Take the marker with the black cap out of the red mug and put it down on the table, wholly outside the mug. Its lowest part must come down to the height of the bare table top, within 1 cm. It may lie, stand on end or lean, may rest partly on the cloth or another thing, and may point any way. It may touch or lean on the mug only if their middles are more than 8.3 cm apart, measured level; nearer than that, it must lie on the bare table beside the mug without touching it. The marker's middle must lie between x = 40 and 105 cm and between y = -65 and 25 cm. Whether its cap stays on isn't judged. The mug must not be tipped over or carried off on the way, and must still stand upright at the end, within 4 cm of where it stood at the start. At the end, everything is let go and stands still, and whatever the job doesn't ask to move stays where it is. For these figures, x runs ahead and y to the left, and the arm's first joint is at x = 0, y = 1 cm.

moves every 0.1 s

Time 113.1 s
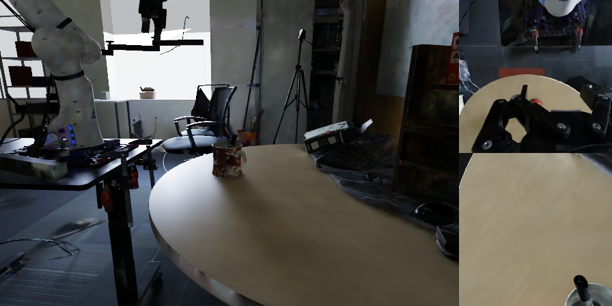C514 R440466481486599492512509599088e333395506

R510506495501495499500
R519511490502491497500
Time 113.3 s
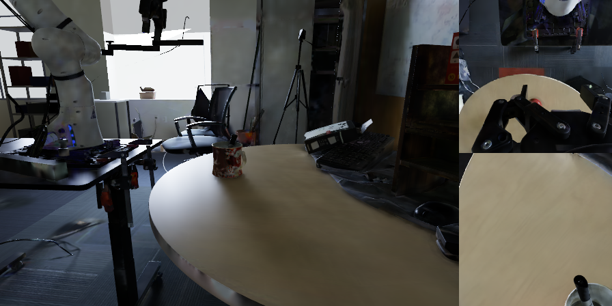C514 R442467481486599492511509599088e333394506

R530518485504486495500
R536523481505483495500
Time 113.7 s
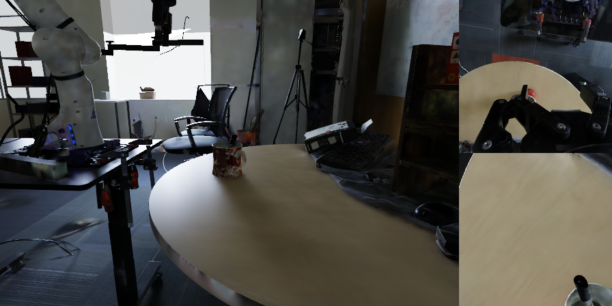C514 R450472476492600495498504600088e338392504

R539524482504480495500
R536522484504482495500
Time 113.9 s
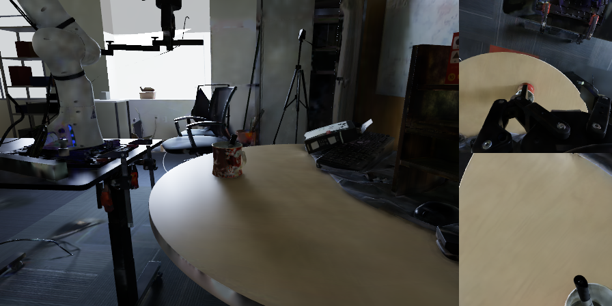C514 R456477473496600497487502599088e343391501

R537522484504481495500
R539522484505481495500
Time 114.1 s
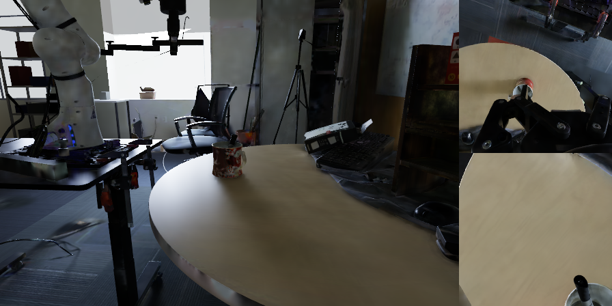C514 R459480471498600498480501598088e346390500

R539520486505482495500
R541522486506482495500
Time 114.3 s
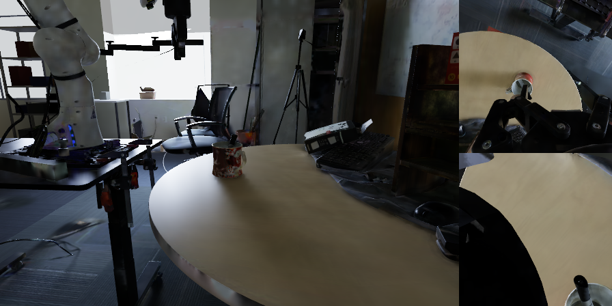C514 R465484468501600501469500595088e352389498

R543523486506481494500
R541522487505482495500
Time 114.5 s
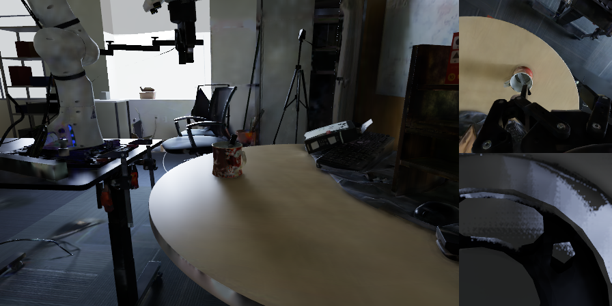C514 R469487467503600503463498593088e356388497

R541524487505482494500
R542526488505481494500
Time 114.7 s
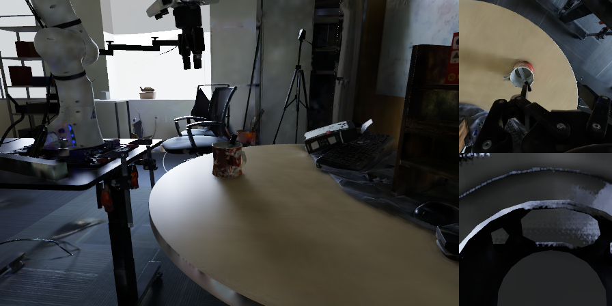C514 R475492464506600506453497588088e363388495

R540525489505482494500
R540528489505482494500
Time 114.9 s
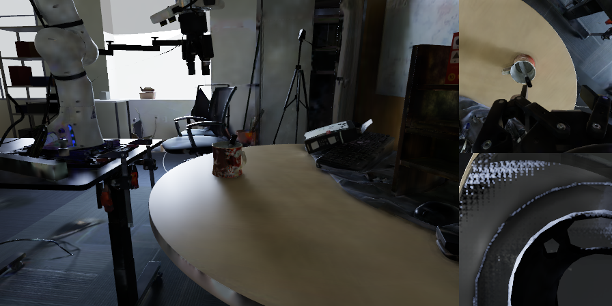C514 R480496463508599510445496583088e369388495

R541530489505481494500
R539529489505482494500
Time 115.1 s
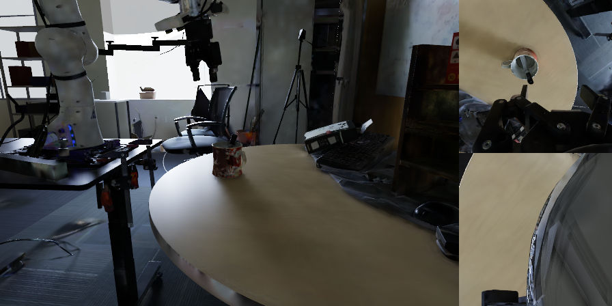C514 R484501462510599514437495578088e376389494

R538532490504482494500
R538534491504481494500
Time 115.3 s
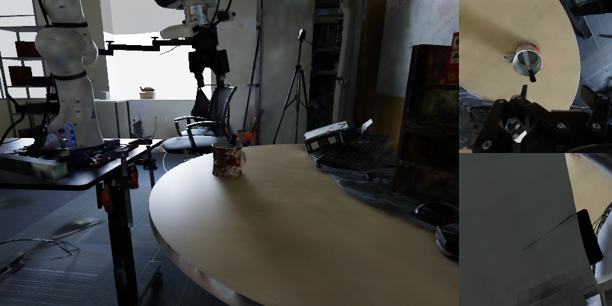C514 R489506461511598517431495572088e383390494

R536533492504482494500
R534535494504483494500
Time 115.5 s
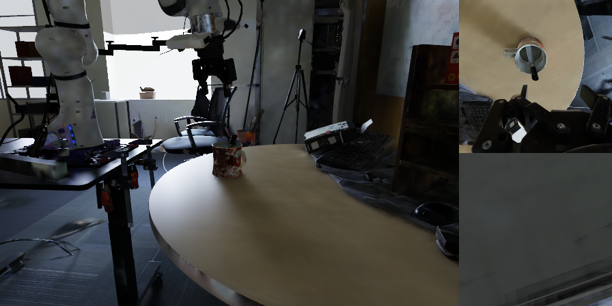C514 R492510461512597520426495567088e388391494

R530534495503484494500
R526531495503485494500
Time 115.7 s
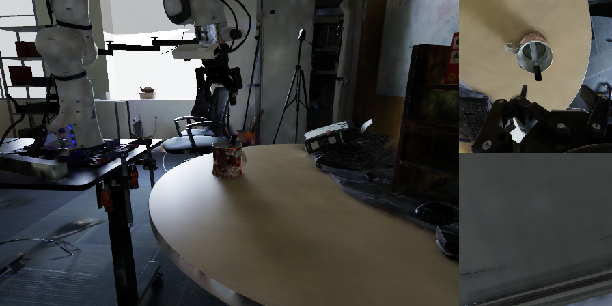C514 R496517461512596524419496559088e396394494

R523526496503487494500
R520521497502489495500
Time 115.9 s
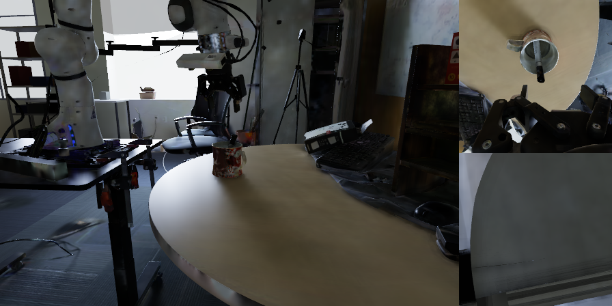C514 R498521461512596526416496553088e401396493

R517516498502491495500
R514512500502493496500
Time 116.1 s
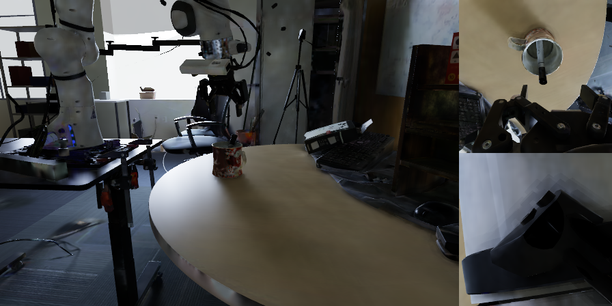C514 R499524461512596527413497550088e403397493

R512509500502494496500
R511508500502495496500
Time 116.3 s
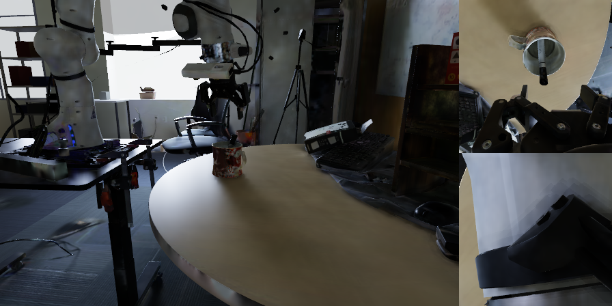C514 R499526462512595528412497547088e405398493

R511507500502495496500
R511507500502496496500
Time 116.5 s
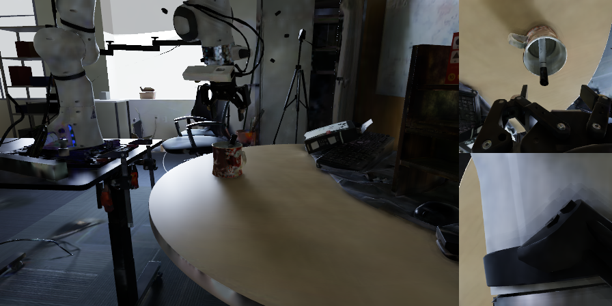C514 R500527462512595529411497545088e406399492

R511507499501496496500
R510505499501497497500
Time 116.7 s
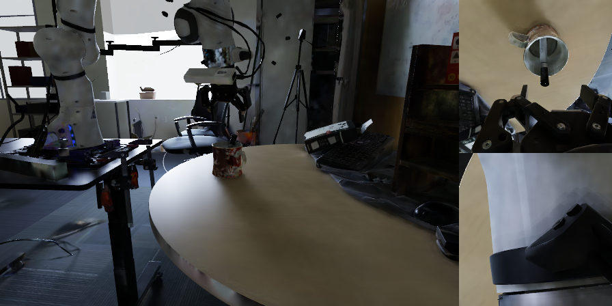C514 R500528462512595530410498544088e407399492

R509502498501498497500
R508500498501499497500
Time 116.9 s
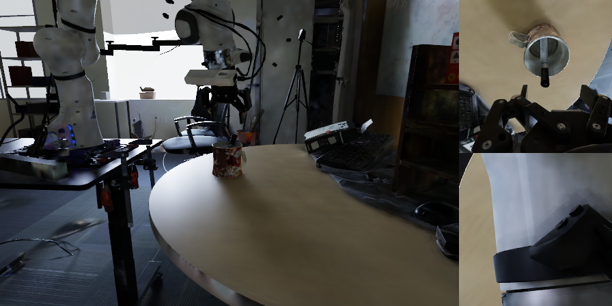C514 R500529462512595530410498543088e407400492

R508498498501499497500
R508498498
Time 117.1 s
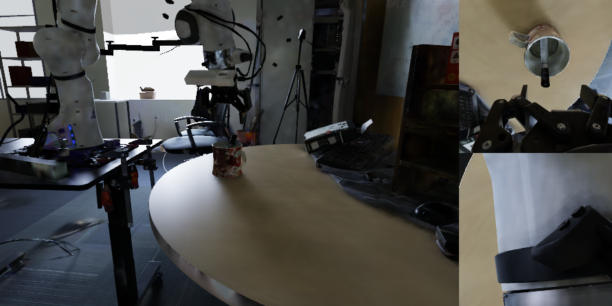C514 R501529462512595530410498543088e408400492

R507498498
R506499498
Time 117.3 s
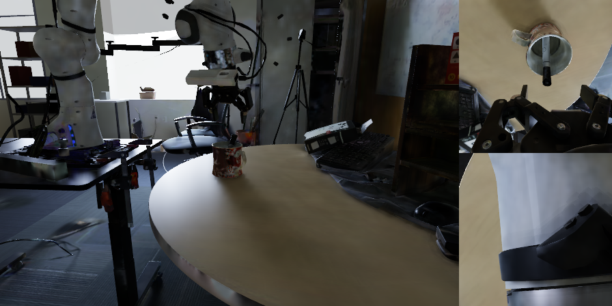C514 R502528462513594531409499542088e408400492

R504500498
R502500499
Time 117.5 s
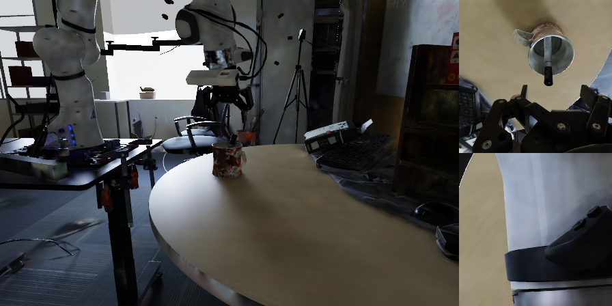C514 R502528462514594531409499542088e408400491

hold
hold
